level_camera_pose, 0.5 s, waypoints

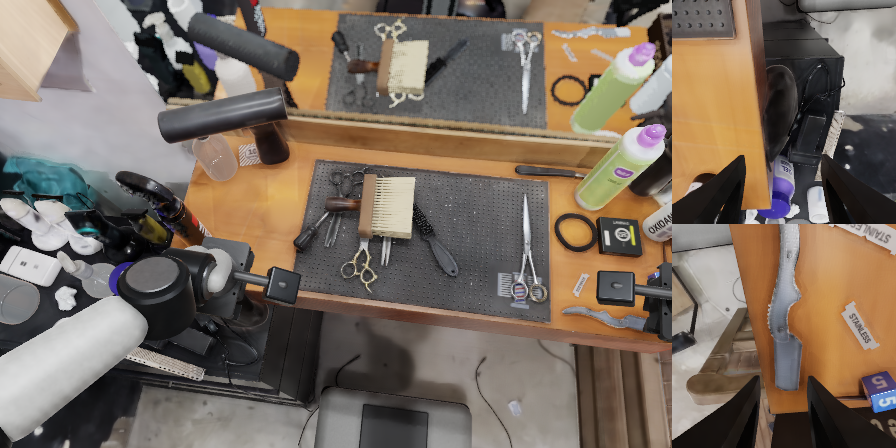R 410 680 128, 3 100 -2, 26 1 97, 29. L -199 648 171, -5 100 1, -18 1 -98, 49. Camera 726, -6 92 39, 100 7 0
R603670282503600498526501597029 L450662293495600501482501402049

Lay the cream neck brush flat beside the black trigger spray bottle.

R603666282503600499525500597030 L463662305496600500484500401050
